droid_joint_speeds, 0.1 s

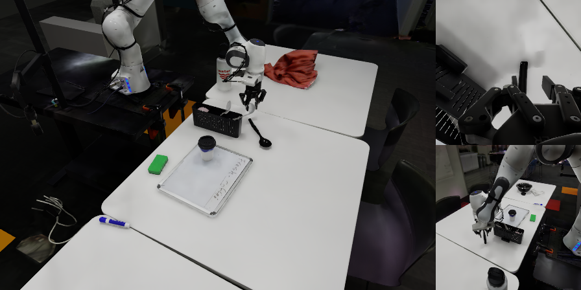R joints 16 43 -4 -109 3 151 59, 605 136 88, 0 -1 -100, 76 65 -1, 44. Camera 943 -1058 929, -30 68 -67, 92 40 0

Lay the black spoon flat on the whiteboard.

[-0.02, 0.29, 0.02, 0.14, 0.01, 0.14, -0.01, 0.49]
